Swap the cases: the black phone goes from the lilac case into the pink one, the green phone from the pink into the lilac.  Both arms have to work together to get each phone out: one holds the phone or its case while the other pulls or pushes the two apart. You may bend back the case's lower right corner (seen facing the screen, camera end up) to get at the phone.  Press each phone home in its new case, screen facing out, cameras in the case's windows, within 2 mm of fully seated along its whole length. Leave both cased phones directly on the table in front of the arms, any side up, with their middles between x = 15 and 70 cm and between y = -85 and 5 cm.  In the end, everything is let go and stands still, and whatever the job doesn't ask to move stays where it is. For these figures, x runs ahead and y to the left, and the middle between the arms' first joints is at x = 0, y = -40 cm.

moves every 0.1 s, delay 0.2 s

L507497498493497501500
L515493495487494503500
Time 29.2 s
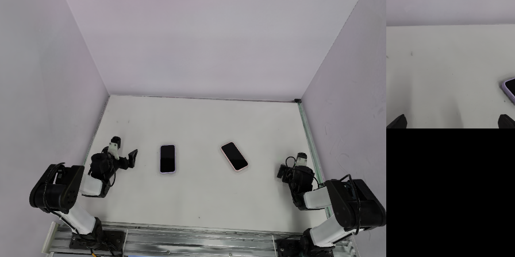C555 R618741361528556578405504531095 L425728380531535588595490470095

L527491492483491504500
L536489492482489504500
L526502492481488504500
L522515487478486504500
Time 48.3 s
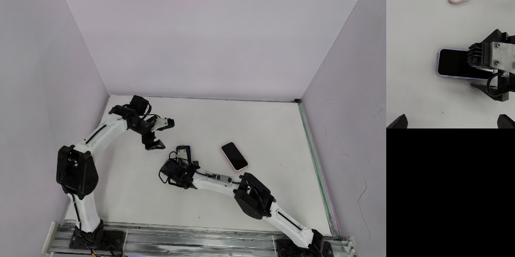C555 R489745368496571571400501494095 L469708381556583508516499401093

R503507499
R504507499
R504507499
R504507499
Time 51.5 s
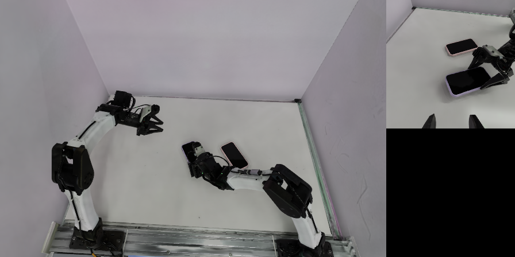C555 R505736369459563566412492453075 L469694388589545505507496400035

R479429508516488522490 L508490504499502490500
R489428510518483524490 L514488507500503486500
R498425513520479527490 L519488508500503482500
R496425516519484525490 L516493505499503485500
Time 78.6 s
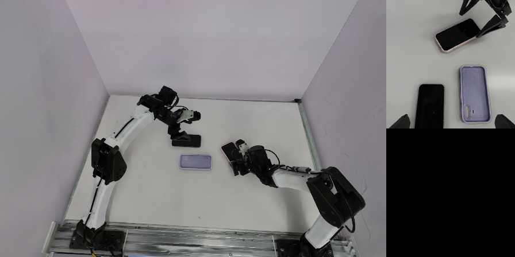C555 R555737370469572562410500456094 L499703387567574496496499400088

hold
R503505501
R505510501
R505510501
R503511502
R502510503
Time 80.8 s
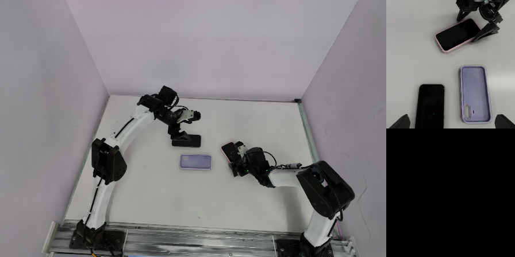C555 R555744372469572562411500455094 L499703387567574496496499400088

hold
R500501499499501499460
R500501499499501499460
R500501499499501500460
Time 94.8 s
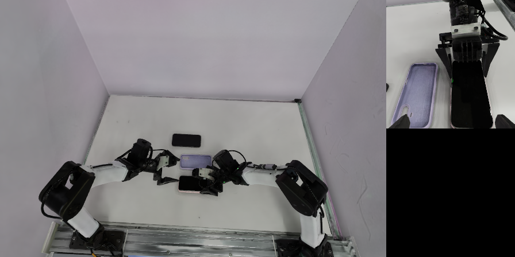C555 R510744342432574500493493400075 L486722349589546503498509400089

R491502503503498504490 L490548480488502514500
R492502502503498504490 L490545481488502512500
R493501502502498503490 L489540484488502510500
R493501501502498503490 L489536485489502509500
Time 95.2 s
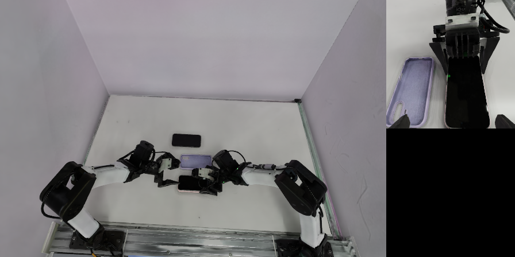C555 R509744342432573500494495400075 L487725348586551503498508400089

R494501501502499503490 L490534486489502508500
R494501501502499503490 L491532486490502507500
R495501501501499502490 L491531486490502506500
R496500500 L492529486490502506500
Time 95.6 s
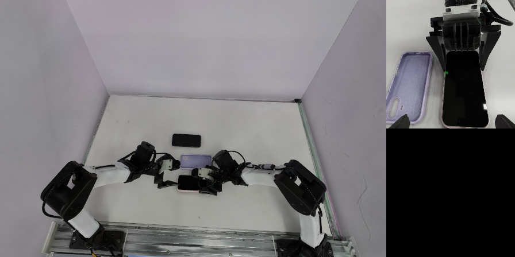C555 R509744342431573501494496400075 L486727347584554503499507400089

R497500499 L493521488492502504500
R497500499 L495513491495502502500
R497500499 L497505494497501500500
R497500499 L498501496
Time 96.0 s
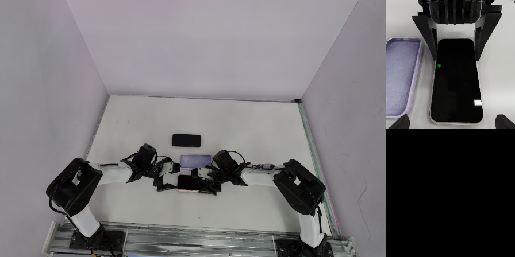C555 R509744343431572501494496400075 L485734345581559498497500400089

R497500499 L499500496
R497500499 L499500497
R497500499 L500499498
R498500499 L501499499
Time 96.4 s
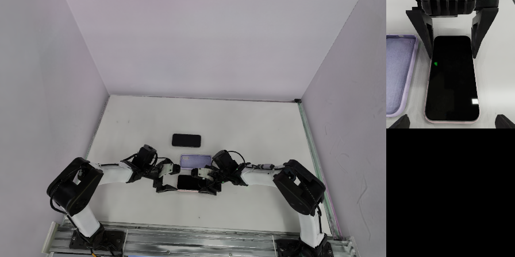C555 R508744343431572501494497400075 L484735344581559496496499400089

R498500499
R498500499
R498500499
R498500499
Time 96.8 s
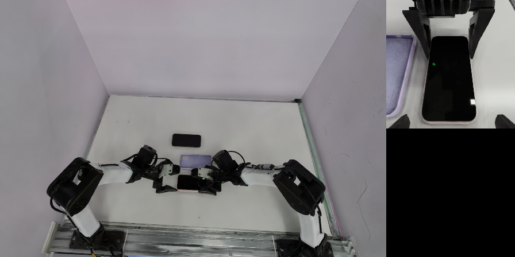C555 R508744343430572501494497400075 L484735343581559495496498400089

R498500499 L506503503
R498500499 L510506503
R498500499 L512508504500500499500
R498500499 L513508505
R498500499 L513505506
R498500499 L513502507
R498500499 L513500508
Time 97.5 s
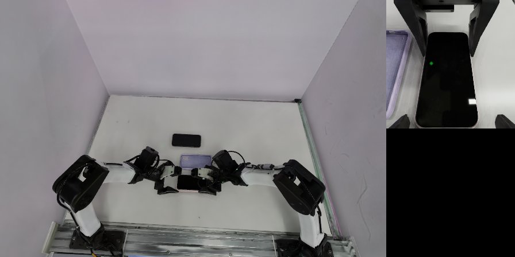C555 R508744343430572501494497400075 L486739343581559494495496400089

R498500499 L512501509503499499500
R498500499 L511503509503499499500
R498500499 L509502510503499499500
R498500499 L508501509
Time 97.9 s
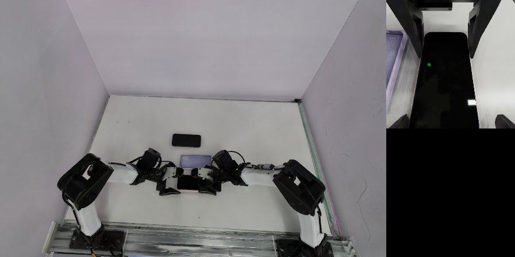C555 R508744343430572501494497400075 L487740342581558493494496400089

R498500499 L507500508
R498500499 L507497508
R498500499 L507496508
R498500499 L507496508
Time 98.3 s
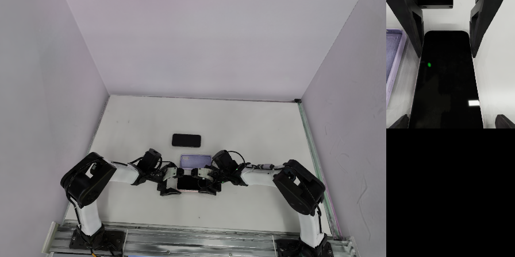C555 R508744343430572501495497400075 L488742342581558493494496400089

R498500499 L506496508
R498500499 L503498508
R498500499 L500500505
R498500499 L499501503
R498500499
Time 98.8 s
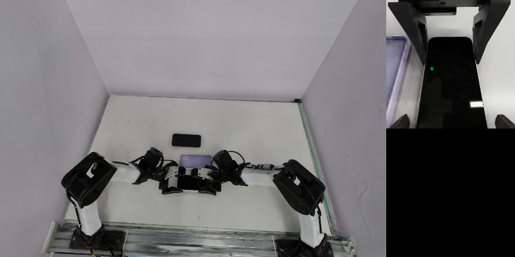C555 R508744343430572501495497400075 L490741344582557494494498400089

R498500499
R498500499
R498500499
R498500499 L500500500500500500460
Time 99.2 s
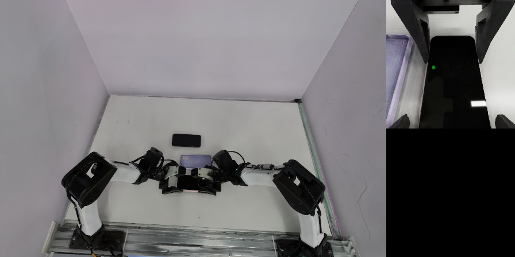C555 R508744343430572501495497400075 L490741344582558495495498400089

R498500499 L500500500500500500460
R498500499 L500500500500500500460
L499500501500500500460
R498500499 L499500501500500500460
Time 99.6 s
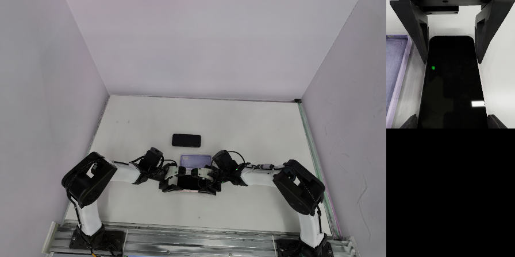C555 R508744343430572502494497400075 L490741344582558495495498400071

L500500500500500500460
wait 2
R498500499
R498500499
hold
R498500499
hold
R498500499
R499501499 L502491503502501498490
R500502498 L505481505504502497490
R500502498 L503477505504502497490
R500502498 L500474504504502497490
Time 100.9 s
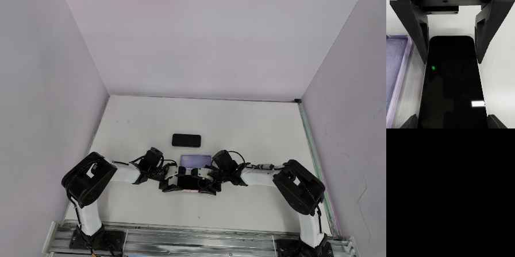C555 R508744343430572502494497400075 L490741344582558494495498400071

R500502498 L500470504504502496490
R500502498 L501466503505502495490
R501503498 L501466503505502495490
R502503497 L500467503504502495490
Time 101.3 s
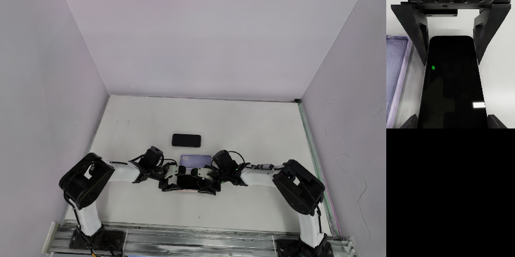C555 R508744343430571502495497400075 L490739344581559494495497400071

R502503498499500499521 L499470503504502496490
R502503498499500499521 L498472503503502496490
R501501498499499499520 L494475502503502496490
R502499499499500499500 L490478501503502497490
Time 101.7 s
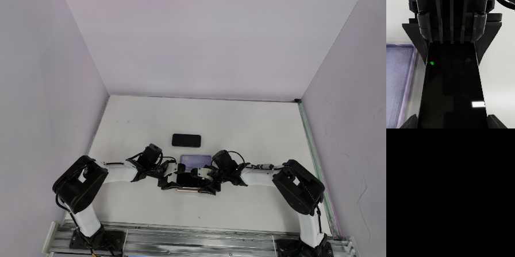C555 R507744343429571502495497400084 L489734345581558495495498400071

R503495500 L477481500502502497490
R503492499 L466484498502503497490
R504492500 L471486496502504497490
R506484499 L467490491500504497490
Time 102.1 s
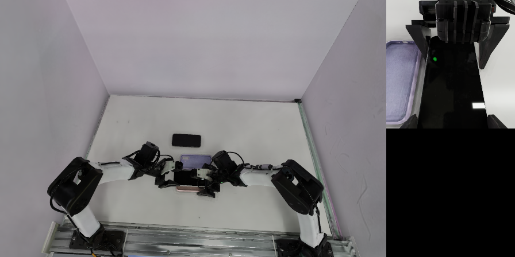C555 R507745343429570502496498400094 L485732346580560497497498400071

R508477499 L463493490500504497490
R508473499 L465494486499505497490
R512460499 L471490491498506497490
R515447502 L480486496499507497490
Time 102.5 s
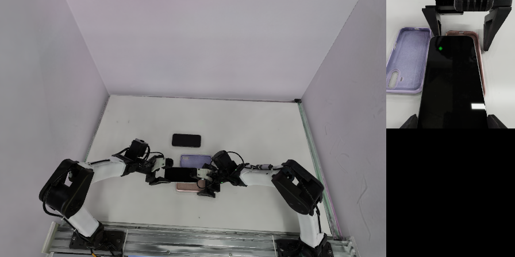C555 R507744342430571501496497400094 L474731349579561500500500400071

R512449504 L489484496499507496490
R520449500 L497482513500506496490
R530455497 L502485523499505496490
R532466495 L505489521498505496490
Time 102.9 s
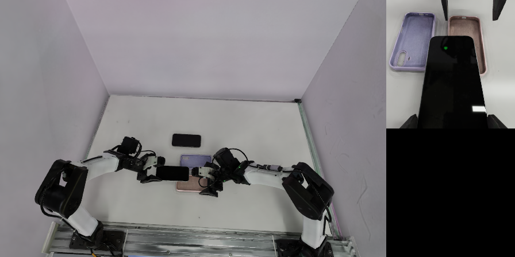C555 R509736341430572500496497400094 L467731352576564499499500400071

R540473489 L507493523497503497490
R544480484 L509496521497503498490
R545487481497499499500 L510496521497503498490
R543486482 L512497519498502499490
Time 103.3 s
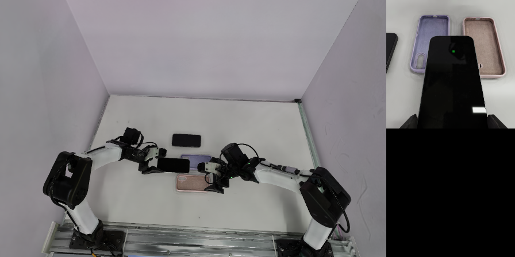C555 R514727342429570503495499400094 L467729360576565499498501400071

R537485485 L512499512
R534488485 L512500507498502500490
R531490485 L511500506
R524492488 L510498501
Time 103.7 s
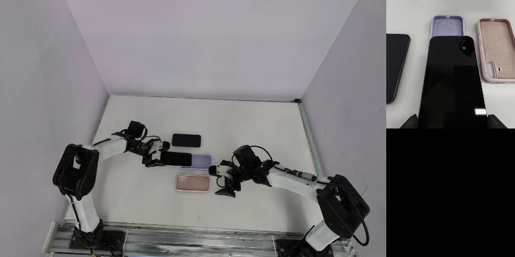C555 R526724337430571502495498400094 L470730369575566499498501400071

R521493489 L510497499497501500490
R519494490 L509497497
R520494490 L510497497
R520494490 L510498496
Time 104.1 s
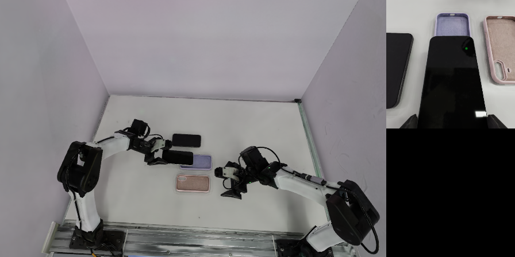C555 R530723335430571502496499400094 L472732371574568499497501400071

R519493489 L509498497498501499490
R518494490 L510497498
R518495489 L510496499499501499490
R515495491 L508495499
